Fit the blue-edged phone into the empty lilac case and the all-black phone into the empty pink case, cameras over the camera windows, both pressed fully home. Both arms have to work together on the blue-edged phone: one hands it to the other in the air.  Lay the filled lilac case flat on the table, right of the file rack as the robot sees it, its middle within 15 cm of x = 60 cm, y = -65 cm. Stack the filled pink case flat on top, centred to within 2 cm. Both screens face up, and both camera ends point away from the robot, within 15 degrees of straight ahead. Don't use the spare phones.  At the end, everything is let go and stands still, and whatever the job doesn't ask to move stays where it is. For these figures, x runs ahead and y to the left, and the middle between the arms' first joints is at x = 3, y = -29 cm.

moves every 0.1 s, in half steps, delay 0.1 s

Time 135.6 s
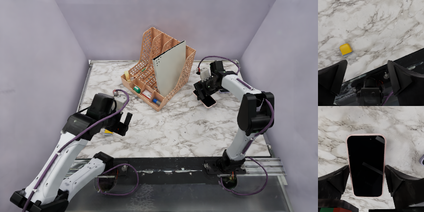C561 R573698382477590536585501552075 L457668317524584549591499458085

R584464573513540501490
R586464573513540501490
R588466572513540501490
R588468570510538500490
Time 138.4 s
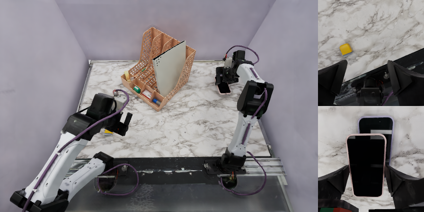C561 R610702410496588547600500508075 L457668317524584549591499458085

R501488504
R498492500
R498492500
R498492500
R498494500
R498494500
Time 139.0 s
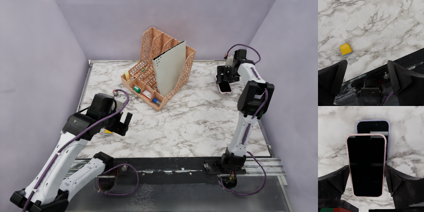C561 R611701411497588548600499508075 L457668317524584549591499458085

R498492500
R498490500
R498488502
R498488502
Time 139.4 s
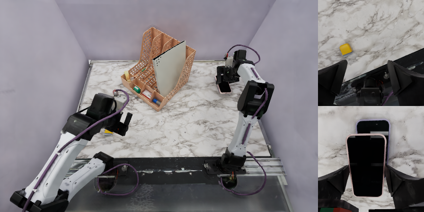C561 R611702411497588548600499507075 L457668317524584549591499458085

R498490500
R498492500
hold
hold
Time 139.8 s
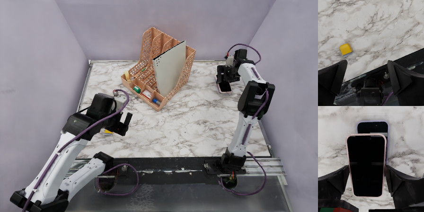C561 R611700411497587549600499507075 L457668317524584549591499458085

R502504500
R502504500
R500504500
R500504500
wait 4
R506510515498500502490
R512514526499500504490
R513516530
R514532527495500507490
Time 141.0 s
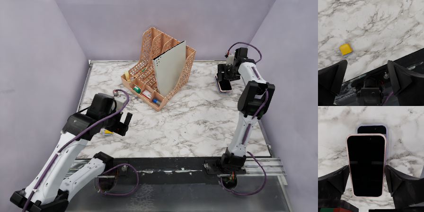C561 R612698414498586552600498507075 L457668317524584549591499458085

R513548513490500509490
R514552509490500509490
R511546504490500509490
R508542500492498508490
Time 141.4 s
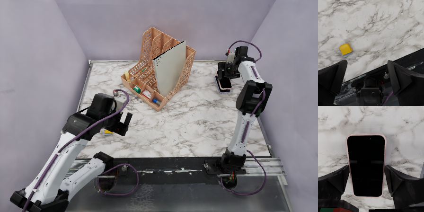C561 R613700418497585552600499507075 L457668317524584549591499458085

R507538503494498508490
R504536501493498506490
R504538501493498506490
R504540499495498505490
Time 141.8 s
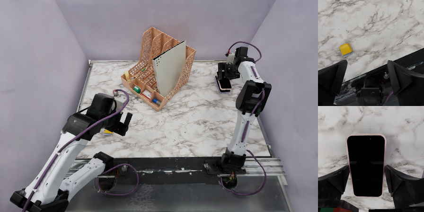C561 R613701419496586551600500507075 L457668317524584549591499458085

R503540497495498505490
R505538497495498505490
R505538497495498503490
R505538497495500503490
R505538497495500503490
R505540497495500503490
R505538497495500503490
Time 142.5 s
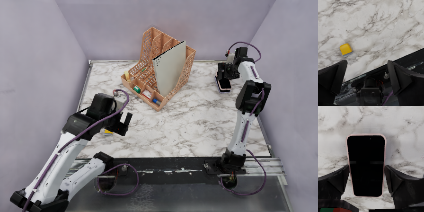C561 R613702419496586551600501507075 L457668317524584549591499458085

R503534495495498503490
R501520496
hold
R496496501
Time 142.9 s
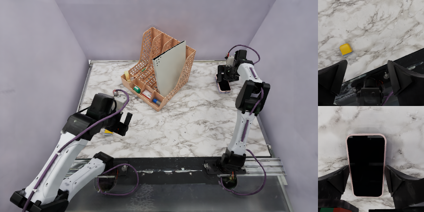C561 R614707418494587549600503507075 L457668317524584549591499458085

R496496501
R496496501
R496496501
R496496501
R498496500
R498496500
R498496500
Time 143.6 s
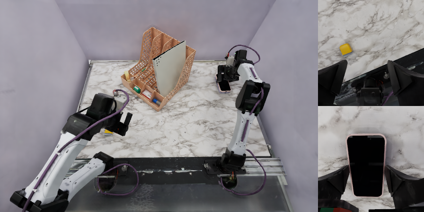C561 R614707418494587549600503507075 L457668317524584549591499458085

R498496500
R498496500500500500514
R498496500500500500511
R498488500500500500511
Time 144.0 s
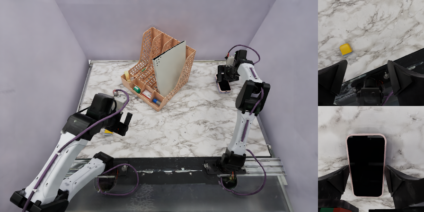C561 R614707418494587549600503508079 L457668317524584549591499458085

R500478498
R500458498
R500438498
R499398496
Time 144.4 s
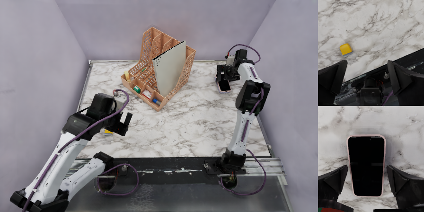C561 R614705419494586550600502508085 L457668317524584549591499458085

R500376490
R498410482490502502500
R495470470484502504500
R492540455471502507500
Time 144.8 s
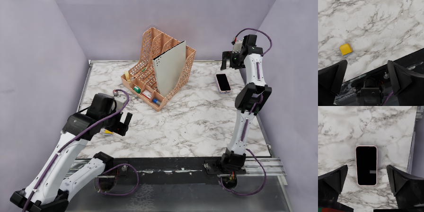C561 R615681425496580560600499508085 L457668317524584549591499458085

R492568455469502507500
R494554466477502505500
R495536477484502504500
R496524482488502503500
